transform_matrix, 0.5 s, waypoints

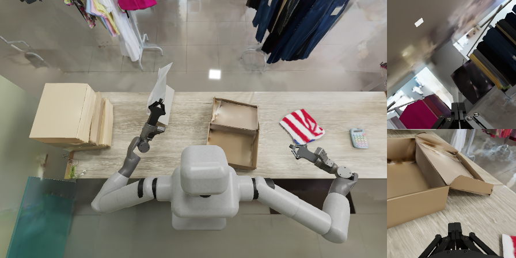R 234 -492 193, 62 72 -32, 78 -58 22, 0. L 430 206 361, 81 -42 41, -9 -78 -62, 1. Camera -38 41 1222, 34 0 -94, 0 -100 0
right matrix: 0.033 0.784 0.620 0.234 0.385 -0.582 0.716 -0.492 0.922 0.215 -0.321 0.193; gripper: 0.000
left matrix: -0.583 -0.087 0.808 0.430 -0.467 -0.778 -0.420 0.206 0.665 -0.622 0.413 0.361; gripper: 0.001

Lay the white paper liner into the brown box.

right matrix: 0.032 0.784 0.620 0.234 0.384 -0.582 0.716 -0.492 0.923 0.216 -0.320 0.194
left matrix: -0.652 -0.349 0.673 0.437 -0.146 -0.814 -0.563 0.126 0.744 -0.465 0.479 0.434; gripper: 0.000
